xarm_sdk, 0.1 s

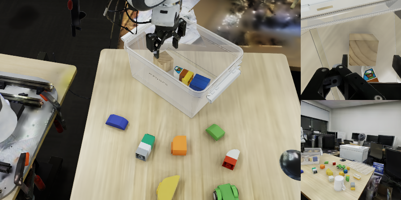R 456 354 81, 2 0 -100, 69 72 1, 74. Camera 550 -412 817, -11 60 -79, 98 19 0
arm.set_servo_cartesian([456.2, 354.3, 81.3, 179.5, 0.9, 136.1])
arm.set_gripper_position(716)

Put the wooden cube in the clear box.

arm.set_servo_cartesian([448.0, 349.6, 172.5, 180.5, -0.1, 136.2])
arm.set_gripper_position(718)
